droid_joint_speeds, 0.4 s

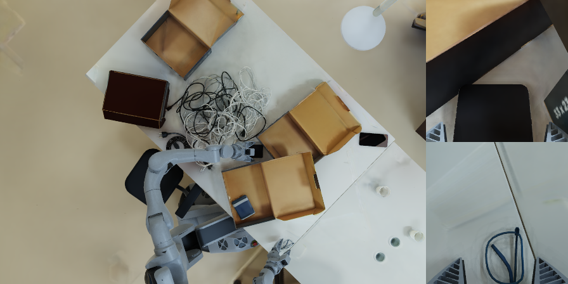R joints -55 -62 -43 -118 100 -48 -47, 304 -184 30, 56 15 -82, 27 -96 0, 67. L joints 86 66 0 -105 -58 60 -11, 293 392 26, 53 -19 -82, -33 -94 0, 92. Base. Camera 111 486 2033, -1 1 -100, 95 -30 -2

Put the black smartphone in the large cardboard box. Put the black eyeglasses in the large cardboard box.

[0.01, 0.05, -0.04, 0.07, -0.08, 0.00, 0.04, 0.43, 0.00, -0.02, 0.03, 0.02, 0.03, -0.04, 0.00, 0.22, 0.000, 0.000, 0.000]
